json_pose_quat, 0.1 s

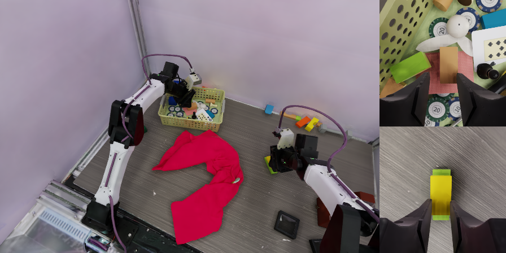R 454 -180 41, 50 37 -78, 58 -81 -1, 25. L 609 266 50, 53 -50 -69, -68 -73 0, 37. Camera -12 -10 803, 53 23 -82, 40 -92 0
{"right": {"position": [0.454, -0.180, 0.041], "rotation": [0.105, -0.899, -0.287, -0.313], "gripper": 0.025}, "left": {"position": [0.609, 0.266, 0.050], "rotation": [0.146, 0.854, -0.338, 0.368], "gripper": 0.037}}

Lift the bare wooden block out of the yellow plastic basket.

{"right": {"position": [0.451, -0.182, 0.036], "rotation": [0.102, -0.901, -0.286, -0.309], "gripper": 0.015}, "left": {"position": [0.603, 0.262, 0.032], "rotation": [0.149, 0.860, -0.337, 0.352], "gripper": 0.038}}
